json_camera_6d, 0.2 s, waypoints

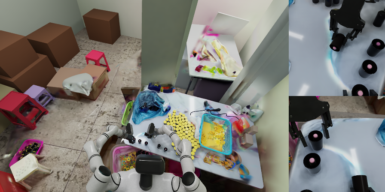R 37 374 1376, -47 36 80, 28 -81 52, 28. L -104 407 1324, 46 48 75, 19 77 -61, 48. Camera 1328, 3 -63 -78
{"right": {"position": [0.037, 0.374, 1.376], "rotation": [-0.835, -0.472, -0.281, 0.279, -0.806, 0.522], "gripper": 0.028}, "left": {"position": [-0.104, 0.407, 1.324], "rotation": [0.869, -0.423, -0.258, 0.192, 0.768, -0.611], "gripper": 0.048}}

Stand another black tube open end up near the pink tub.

{"right": {"position": [0.036, 0.365, 1.366], "rotation": [-0.824, -0.483, -0.296, 0.282, -0.803, 0.525], "gripper": 0.000}, "left": {"position": [-0.108, 0.390, 1.299], "rotation": [0.824, -0.483, -0.295, 0.227, 0.760, -0.608], "gripper": 0.050}}
